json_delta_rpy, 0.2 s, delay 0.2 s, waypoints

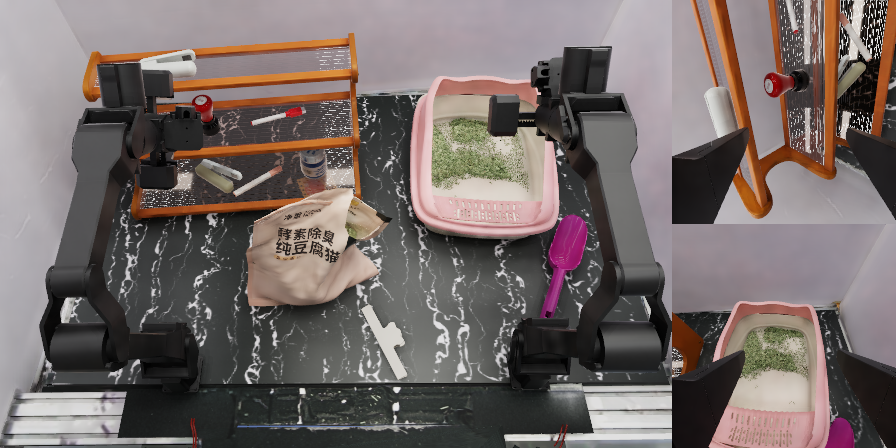R 353 -313 292, 78 -2 -62, -2 -100 0, 86. L 352 310 277, 75 2 -67, -67 7 -74, 86. Camera -270 -11 951, 53 4 -85, 0 -100 -4

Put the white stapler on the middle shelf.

{"right": {"position": {"x": 0.0, "y": 0.0, "z": 0.2}}, "left": {"position": {"x": 14.9, "y": 0.6, "z": 17.4}, "rotation": {"roll": 6.5, "pitch": 2.3, "yaw": -2.4}}}
